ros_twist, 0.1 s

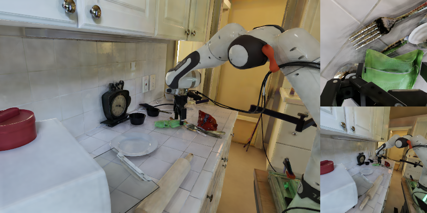R 547 -418 20, -2 2 -100, -55 84 2, 87. Camera 325 624 455, 30 -90 -31, -94 -33 6

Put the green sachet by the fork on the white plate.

twist: {linear: {x: -0.004, y: 0.003, z: -0.004}, angular: {x: 0.00, y: 0.00, z: 0.00}}
gripper: {position: 0.087}
